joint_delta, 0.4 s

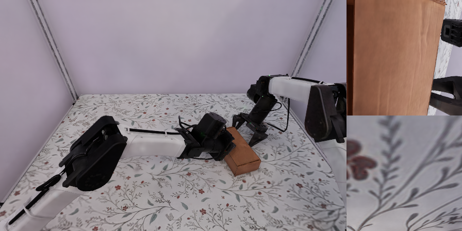R joints 9 147 125 -79 -26 71, 428 -253 24, -23 41 -88, -90 -44 3, 94. L joints -58 150 117 2 3 -89, 360 -196 59, 41 -76 -51, 25 -44 86, 0. Camera -91 8 578, 77 2 -64, 2 -100 -2

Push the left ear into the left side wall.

R477510537458507482501 L500503496487501500500
